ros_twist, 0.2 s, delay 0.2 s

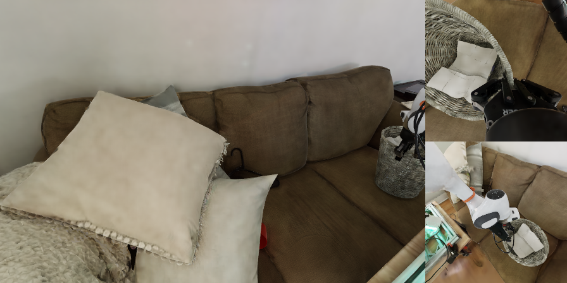R 356 -455 238, -1 -20 -98, -3 98 -20, 8. Camera 72 725 853, 69 -45 -57, -51 -86 6

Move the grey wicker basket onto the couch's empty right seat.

twist: {linear: {x: 0.003, y: -0.008, z: 0.010}, angular: {x: -0.02, y: 0.00, z: 0.00}}
gripper: {position: 0.051}
